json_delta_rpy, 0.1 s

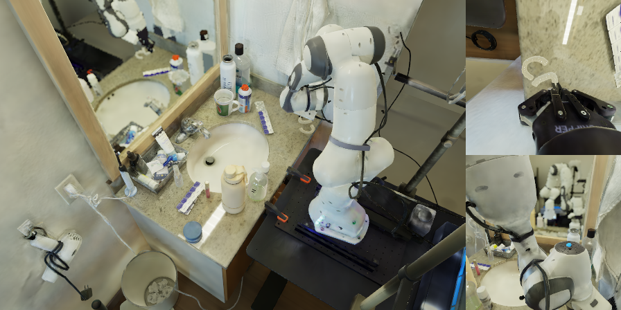R 310 -415 35, 5 -20 -98, 100 8 3, 8. Camera -1 673 1193, 32 -50 -81, -84 -54 0

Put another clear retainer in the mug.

{"arm": {"position": {"x": 11.9, "y": 7.7, "z": 5.5}, "rotation": {"roll": -0.1, "pitch": -0.8, "yaw": 0.1}, "grip": 0.00}}
